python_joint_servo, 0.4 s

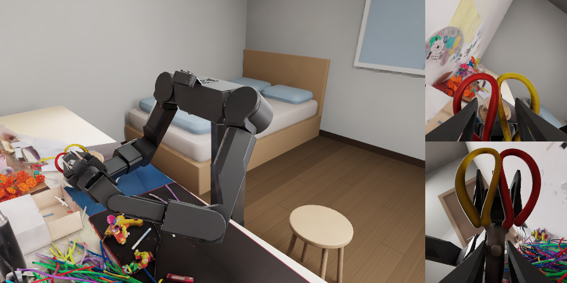R joints -16 25 21 -82 -92 57 27, 412 -114 233, 28 84 46, 87 -2 -50, 25. L joints 41 -11 -44 82 85 -29 -29, 457 -107 307, 11 -97 21, -87 1 50, 45. Camera 684 778 730, -61 -67 -41, -74 67 0
right.servo_j([-0.274, 0.441, 0.364, -1.434, -1.606, 0.996, 0.470])
right.gripper.move(0.025)
left.servo_j([0.723, -0.187, -0.761, 1.433, 1.477, -0.510, -0.507])
left.gripper.move(0.045)

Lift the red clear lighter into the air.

right.servo_j([-0.272, 0.592, 0.365, -1.473, -1.710, 0.945, 0.548])
right.gripper.move(0.000)
left.servo_j([0.705, -0.336, -0.742, 1.547, 1.537, -0.466, -0.603])
left.gripper.move(0.046)
